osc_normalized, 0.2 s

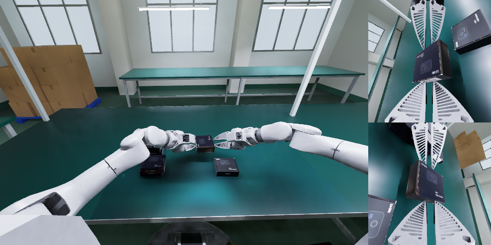R 408 -147 102, 58 57 -57, 69 2 72, 17. L 401 -23 99, 61 -53 -58, -70 -2 -72, 14. Base. Camera -239 24 599, 87 0 -50, -1 -100 -1

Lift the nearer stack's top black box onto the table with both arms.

[0.083, -0.135, -0.074, -0.012, 0.001, 0.025, 0.69, 0.073, -0.135, -0.076, 0.012, 0.006, 0.020, 0.76, 0.000, 0.000, 0.000]
